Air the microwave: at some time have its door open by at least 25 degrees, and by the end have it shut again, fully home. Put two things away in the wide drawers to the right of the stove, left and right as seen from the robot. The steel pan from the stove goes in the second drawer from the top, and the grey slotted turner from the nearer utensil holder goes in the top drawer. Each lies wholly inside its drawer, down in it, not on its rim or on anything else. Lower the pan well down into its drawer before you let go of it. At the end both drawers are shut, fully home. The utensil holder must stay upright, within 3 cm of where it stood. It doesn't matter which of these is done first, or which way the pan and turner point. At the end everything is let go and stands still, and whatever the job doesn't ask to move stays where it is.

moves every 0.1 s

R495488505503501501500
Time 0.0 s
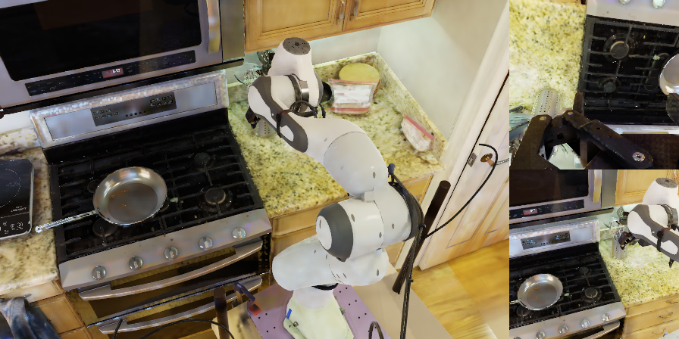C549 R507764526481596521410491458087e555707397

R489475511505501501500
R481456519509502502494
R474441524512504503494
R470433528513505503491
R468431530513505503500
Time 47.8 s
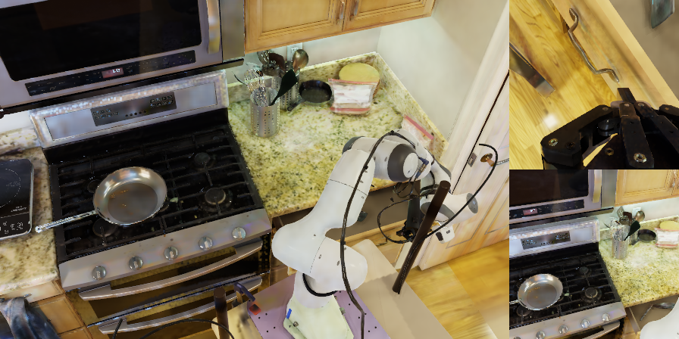C549 R636902516455586523527489596000e585758485

R505515526502499498500
R506510527503500498500
R505508527503501498500
R501508540509503498500
R496507554514505498500
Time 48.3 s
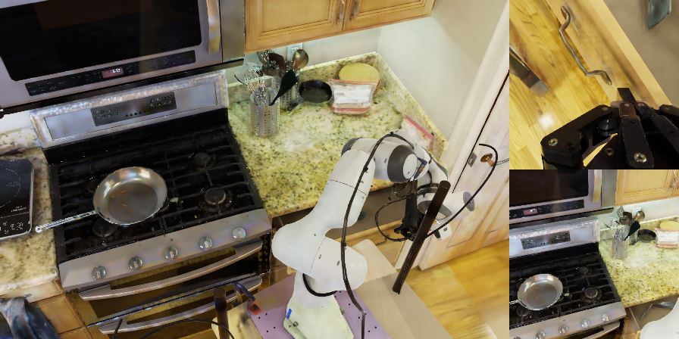C549 R635904521455586525526486595000e585760486

R491506571520506499500
R486505581525506499500
R485503586528506500500
R485502586529507500500
R488501577527506500500
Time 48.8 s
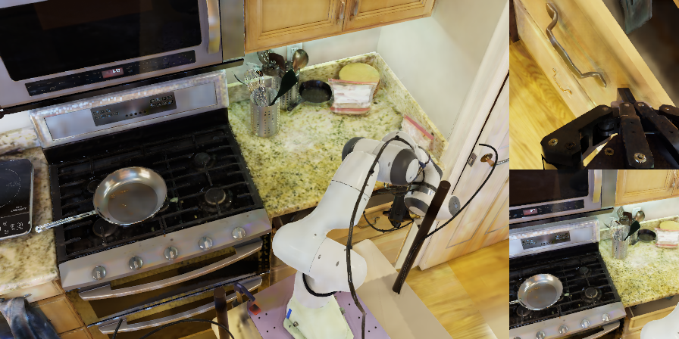C549 R628905542457577547533465588000e586761486

R491502568524506499500
R497503553518504499500
R501505540513503498500
R505507530509502498500
R506508525506502498500
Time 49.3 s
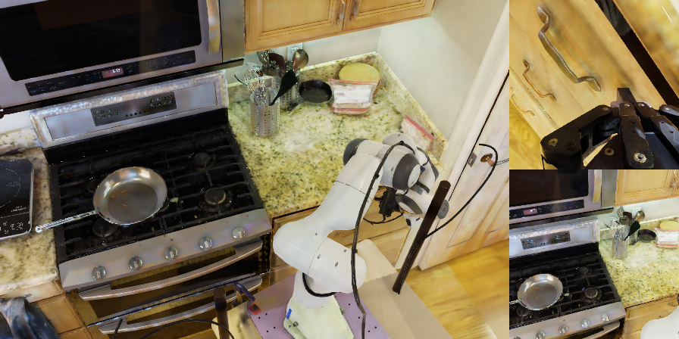C549 R622904559458566563537449578000e587764486

R506508523505502498500
R506508524504502498500
R505508525504502498500
R504508527503502498500
R504508524503502498500
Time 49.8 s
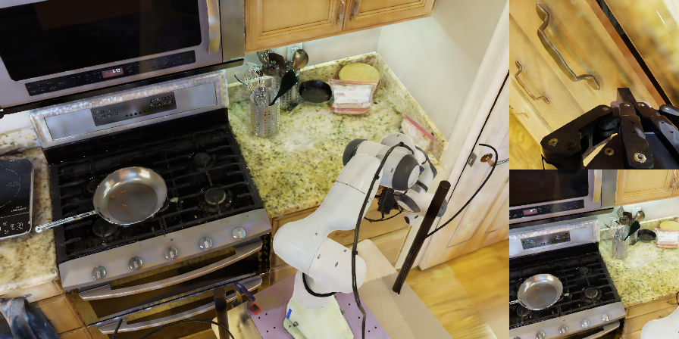C549 R622904562459565564537448577000e587765486

R505508521503502499500
R505508517502502499500
R506509515502502499500
R506509514502502499500
R506509514502502499500
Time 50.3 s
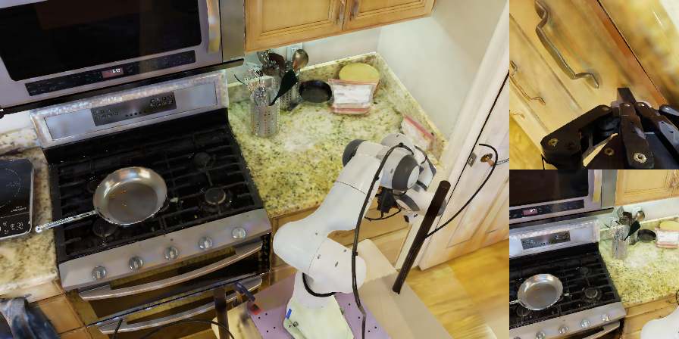C549 R622904564459565564537447577000e587766486

R504508513
R504506513
R502504512
R501502512
R501501512
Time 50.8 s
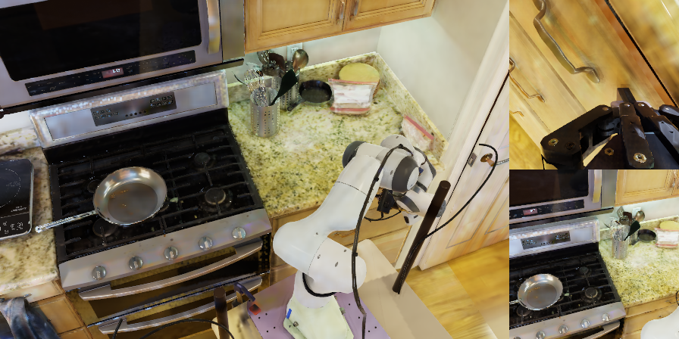C549 R623906564460565565538447576000e587768486

R500500511
R499499511
R499499511
R498499511
R498499511
R498499511
R498499511
R498499511
R502502498
R506505485
R504518473503495494514
R503531461504490489512
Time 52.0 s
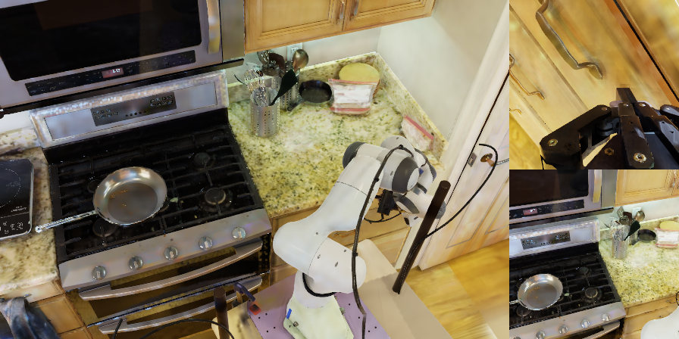C549 R624908563461565565535445576006e588770486

R497543456504486485519
R491550455504484483511
R481555460504483482511
R474558465503482481500
R467560470503482481500
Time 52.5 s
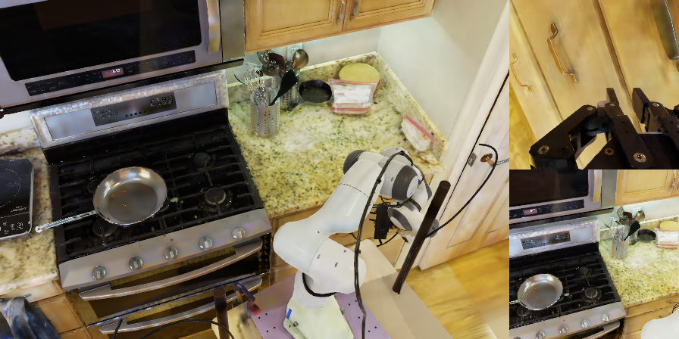C549 R619926551462568562509436576023e589779487

R463561474502483480500
R465557478502484482500
R469552480502485483500
R479541483501488486500
R487533485501490488500
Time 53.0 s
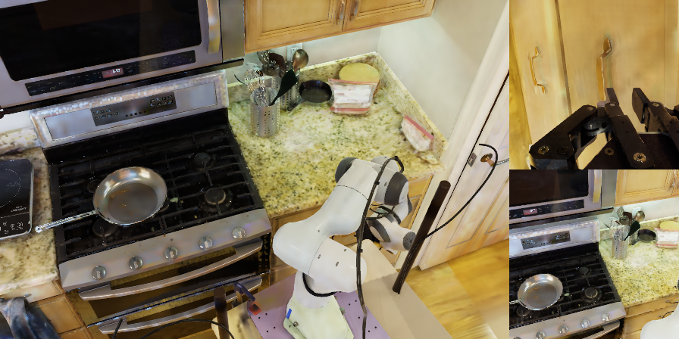C549 R605944545464573559485433573023e585789489

R496520489501493491500
R502511491500496493500
R505506492500497495500
R505503492499498496500
R504503492499498497500
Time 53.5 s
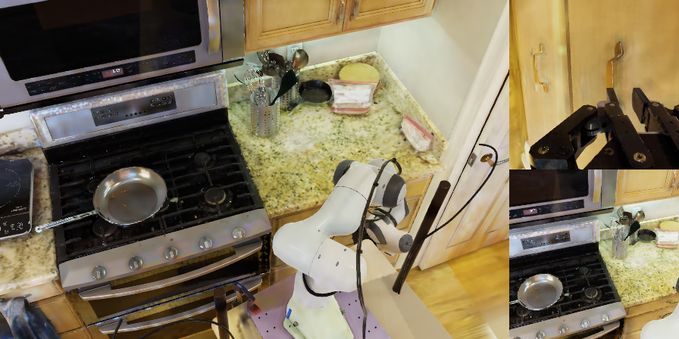C549 R604948545465573559479433572023e584792490

R503503491499498497500
R502503492
R501502493
R501501494
R501500496
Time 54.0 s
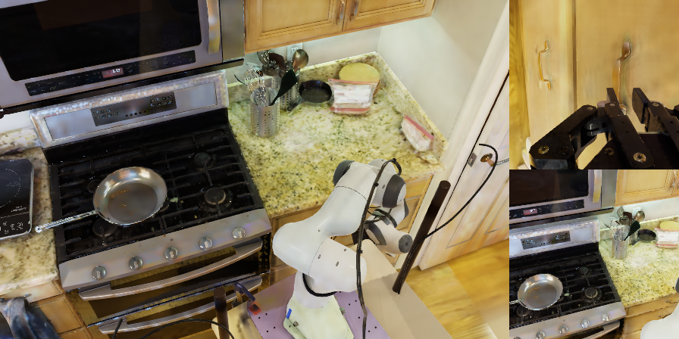C549 R604949543466575557476434572023e584792490

R501499497
R500498498
R500498499
R499498499
R499498500
R499497500
R499497501
R500497501
R500497501
R500497501
R497505507499499502500
R494513513498497503500
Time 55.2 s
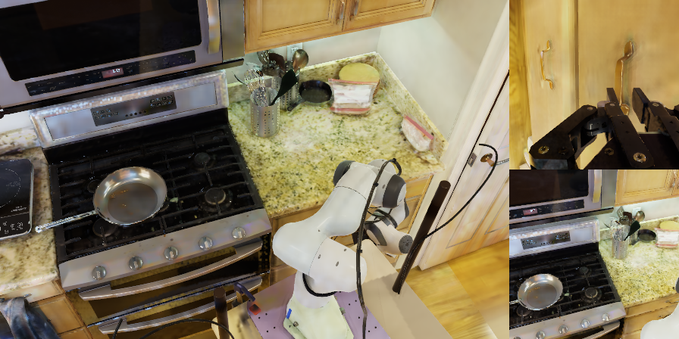C549 R605949542466575557476435572023e584792490

R492519517498497504500
R490525520497497504500
R489529519497498503500
R488531518497498503500
R489531516497499502500
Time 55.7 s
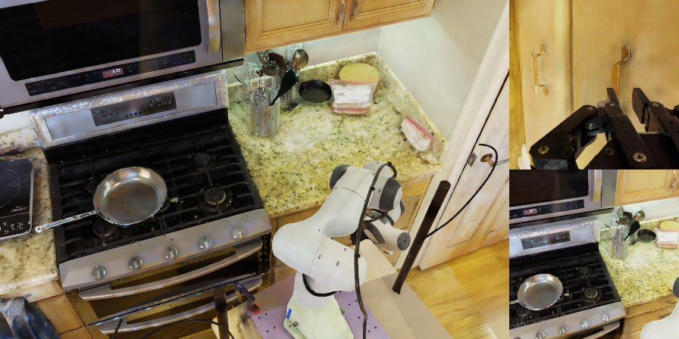C549 R602953548463574556476434571023e582797490

R491530515497499502500
R494525512
R497520508
R498516506497500500476
R499513504497500500476
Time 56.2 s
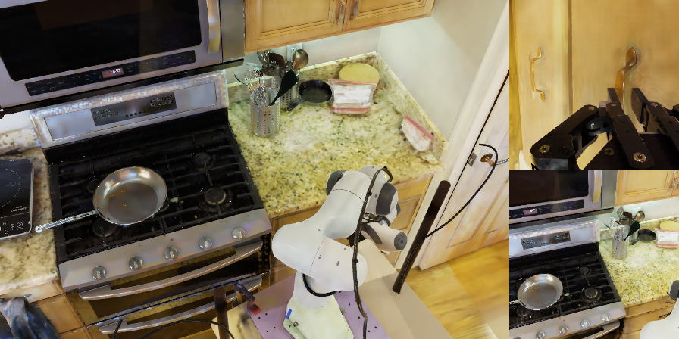C549 R600957550462574556476434571021e580803490

R499512504497500500478
R499512504497500500488
R499511505498500501491
R499511505498500500491
R499511505498501500491
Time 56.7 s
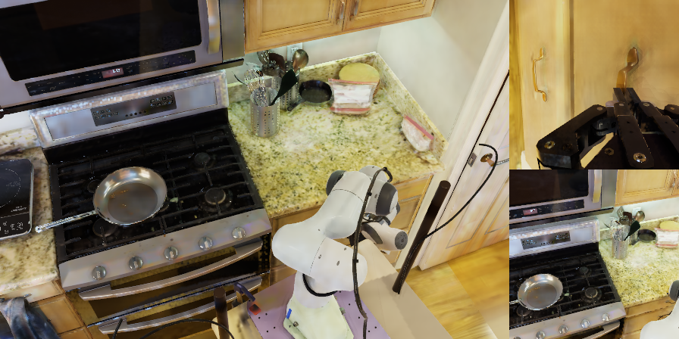C549 R600957550462574555476435572009e581803490

R499511505
R499511505
R499511505
R499511505
R500511499
R502511494
R505511484
R508511474
R512511459e520501486
R517511444e526498482
R521511432
R523511423
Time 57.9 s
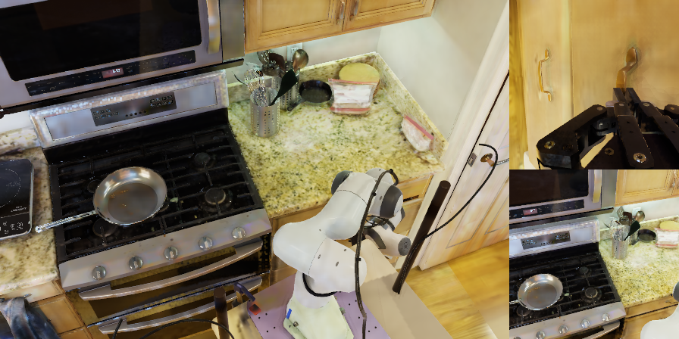C549 R602957544461573557478433571008e585802487

R522511426497500498491
R520511432496500497491
R517511442496499497491
R515511451496499497491
R511511463496499497491
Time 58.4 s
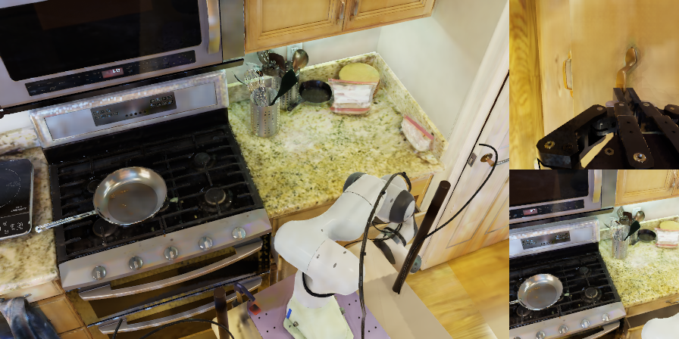C549 R607957528461572557479432571008e592800483

R508511473496499497491
R506511479496499497514
R506511482496499497512
R506511482496499497512
R505509485497499497500
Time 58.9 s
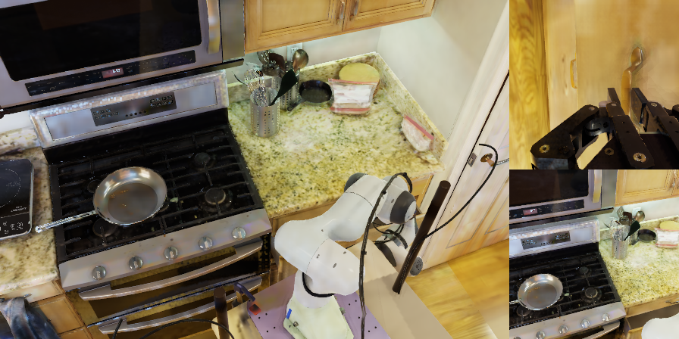C549 R608958525461573556479434572021e592799482

R504507487498499498500
R504507487498499498500
R504507487498499498500
R504507487498499498500
R504507487498499498500
R504507487498499498500
R504507487498499498500
R504507487498499498500
R504507487498499498500
R504507487498499498500
R504507487498499498500
R504507487498499498500
R504507487498499498500
R504507487498499498500
R504507487498499498500
R504507487498499498500
R504507487498499498500
R504507487498499498500
R504507487498499498500
R504507487498499498500
R510495482497498497500
R516483478497497497500
R524465489494493495494
R530447503491490493494
R532433521490488492490
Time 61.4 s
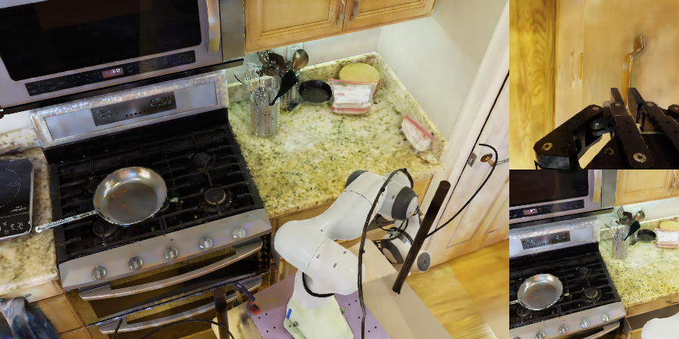C549 R616953523462578550470438573014e591795484

R525425538489487492495
R519431550487487490490
R515441555487488488495
R512460557487489486492
R512476558488490484500
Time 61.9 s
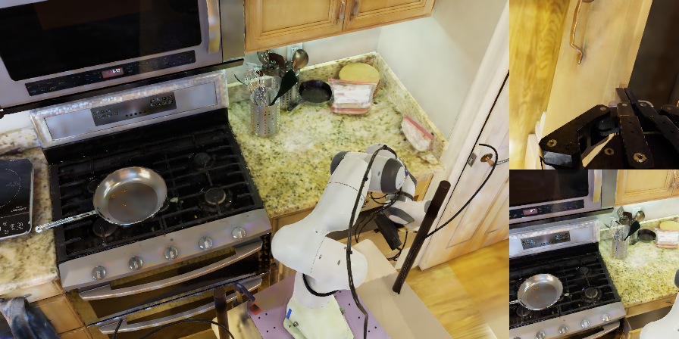C549 R625932543468589533449455573002e580782493

R510501547491493487500
R508521535494496491500
R507535518496498495500
R508542506
R509533497e512534491
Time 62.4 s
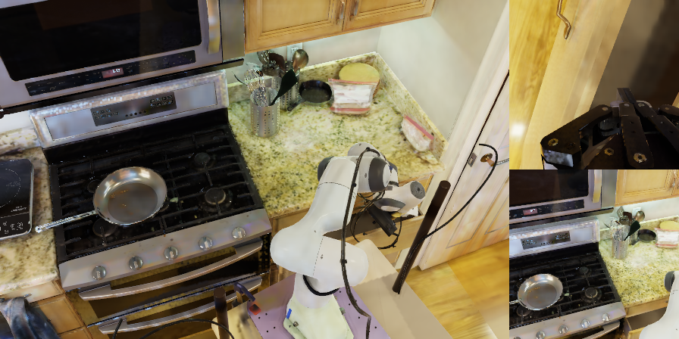C549 R626938552477594525440466573000e573789496

R510521495e514520491
R510508495
R509499497502502502499
R510497488
R511498480500502501499
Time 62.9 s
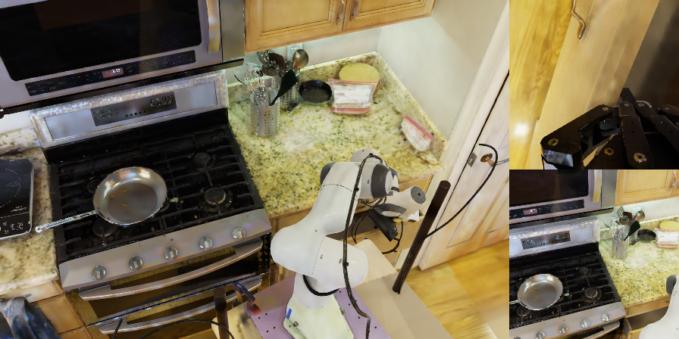C549 R628942551478594524440467573000e575794495

R515498463497504500499
R519499447494505499499
R522499433492506498499
R524499423490506497499
R524499423490506497499
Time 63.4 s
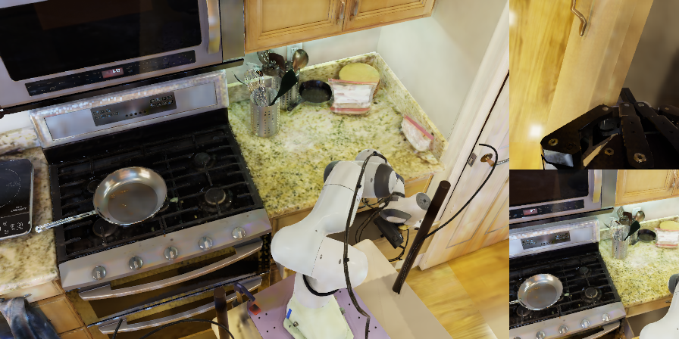C549 R634943538481596520445472579000e578791494

R522498428490505497499
R516498441493504498499
R509497455495502499499e513486493
R503496468e513486493
R500496476
